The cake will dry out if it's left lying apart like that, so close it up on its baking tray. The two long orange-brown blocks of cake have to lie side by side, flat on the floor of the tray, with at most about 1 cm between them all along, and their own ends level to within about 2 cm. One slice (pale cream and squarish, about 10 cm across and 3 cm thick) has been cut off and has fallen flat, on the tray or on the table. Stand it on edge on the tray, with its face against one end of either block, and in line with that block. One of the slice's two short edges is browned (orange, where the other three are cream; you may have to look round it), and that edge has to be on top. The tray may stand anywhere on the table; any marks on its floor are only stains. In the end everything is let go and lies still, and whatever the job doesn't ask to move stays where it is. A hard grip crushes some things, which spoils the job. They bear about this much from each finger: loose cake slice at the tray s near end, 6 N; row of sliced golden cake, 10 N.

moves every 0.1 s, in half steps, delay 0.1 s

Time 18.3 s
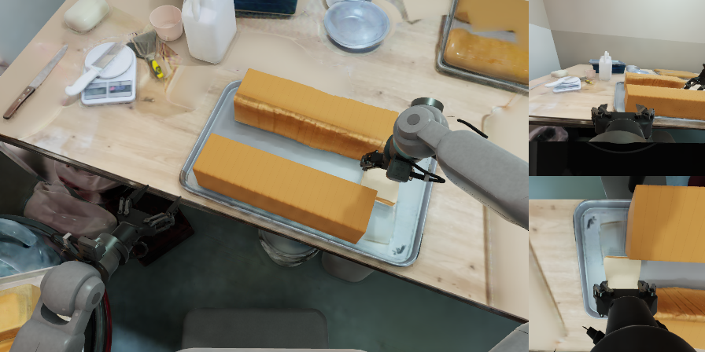C565 R577727355508598519406501533083e613615266 L444705340539537584592491461090e383695195

R537494484502502504500e518492469 L563512491490502501500
R547494481e522492461 L581510488490504497500e502516544
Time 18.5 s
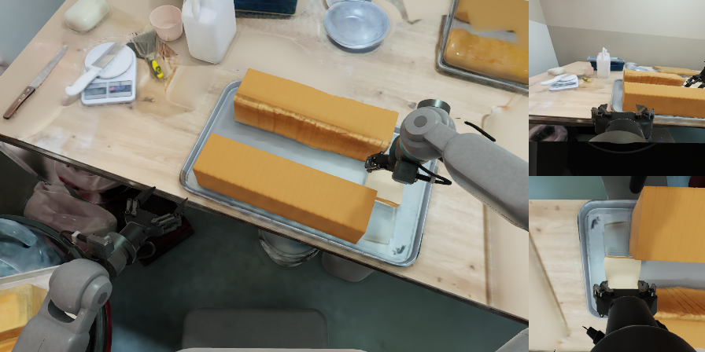C565 R580727353507598519406500533083e615615264 L449707339539541582592490461090e382695199

R535494488 L554504493494502498500e482496537
R523492491502510508500 L553506489492504500500
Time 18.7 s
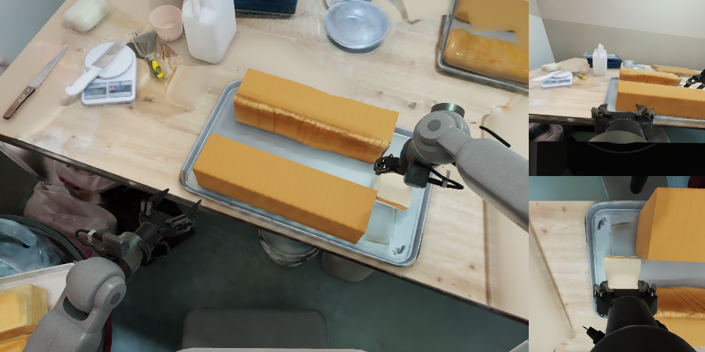C565 R585727351506598519406499534083e617614260 L456708338540543581591488461090e382697203

R521492489503516514500 L563508485490502499500
R531490490505520516500 L577510482490504499500
